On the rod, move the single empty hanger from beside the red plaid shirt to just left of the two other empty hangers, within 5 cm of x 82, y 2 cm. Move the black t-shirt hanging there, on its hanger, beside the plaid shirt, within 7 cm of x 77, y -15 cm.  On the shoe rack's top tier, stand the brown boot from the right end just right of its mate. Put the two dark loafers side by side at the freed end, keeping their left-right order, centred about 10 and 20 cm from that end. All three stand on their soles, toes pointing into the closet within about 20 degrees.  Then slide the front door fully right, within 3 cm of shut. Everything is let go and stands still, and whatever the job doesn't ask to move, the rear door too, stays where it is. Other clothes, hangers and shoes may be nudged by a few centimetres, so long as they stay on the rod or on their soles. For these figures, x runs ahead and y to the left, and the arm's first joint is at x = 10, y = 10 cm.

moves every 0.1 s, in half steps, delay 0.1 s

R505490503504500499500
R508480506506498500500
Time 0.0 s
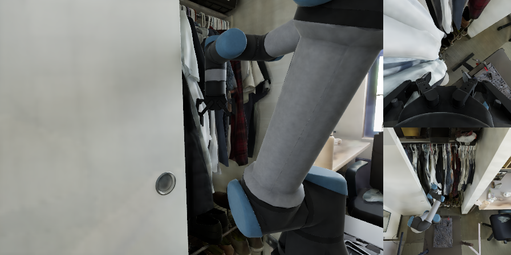C507 R522520421498600502599502490085

R521448512516496499494
R531420520525494499494
R547380531537490497486
R561348540547488498486
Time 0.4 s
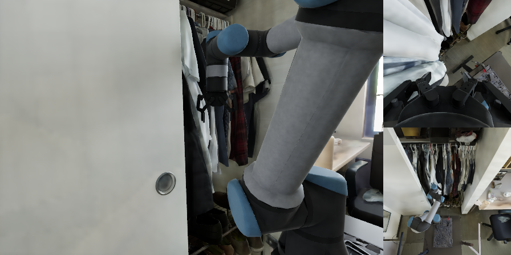C507 R524513423498600509600503492080

R571322545556486497483
R578304549560486496484
R579294553562484497483
R578288555562484497484
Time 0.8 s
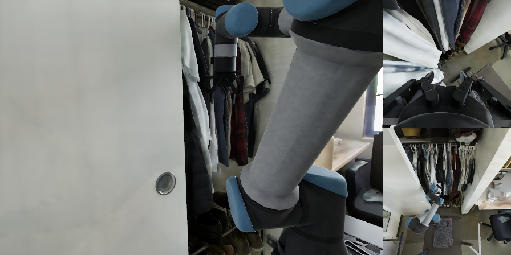C507 R533492429497595532600503498065

R575286560561482500483
R572284563559480501485
R566284570557478501487
R563284575556478504489
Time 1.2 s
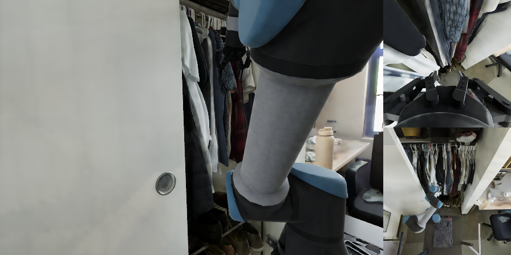C507 R541467437493584554600503507050

R556286579554476504490
R553286584552476507491
R550288587550474507490
R547288592549474510491
